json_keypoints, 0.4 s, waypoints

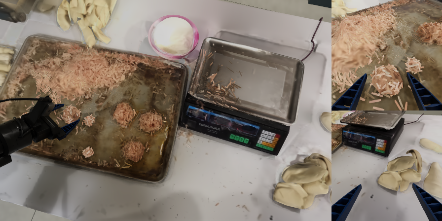R 239 -408 142, 74 33 -58, 37 -93 -5, 101. L 381 378 24, 71 -38 -60, -47 -88 -1, 78. Camera 204 -11 820, 32 8 -94, 25 -97 0
{"right": {"points": [149.6, -447.9, 212.0, 216.1, -352.2, 145.2, 261.1, -464.3, 138.7]}, "left": {"points": [295.9, 423.4, 96.1, 357.3, 334.9, 23.8, 403.9, 421.6, 24.3]}}

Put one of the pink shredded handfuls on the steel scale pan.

{"left": {"points": [295.5, 424.8, 80.2, 358.2, 339.8, 7.5, 401.1, 419.5, 7.7]}}
